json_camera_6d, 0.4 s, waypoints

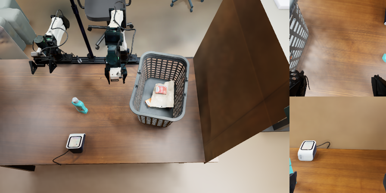R -649 -158 1170, 9 88 -46, -100 9 -4, 104. L -156 -84 1027, -3 83 55, -98 7 -17, 76. Camera 1192, 1 -45 -89
{"right": {"position": [-0.649, -0.158, 1.170], "rotation": [-0.005, -0.463, -0.886, -0.995, 0.087, -0.039], "gripper": 0.104}, "left": {"position": [-0.156, -0.084, 1.027], "rotation": [0.177, 0.550, -0.816, -0.984, 0.071, -0.166], "gripper": 0.076}}

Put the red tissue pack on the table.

{"right": {"position": [-0.649, -0.158, 1.170], "rotation": [-0.005, -0.463, -0.886, -0.995, 0.087, -0.039], "gripper": 0.104}, "left": {"position": [-0.030, -0.107, 1.028], "rotation": [0.609, 0.372, -0.701, -0.771, 0.484, -0.413], "gripper": 0.077}}
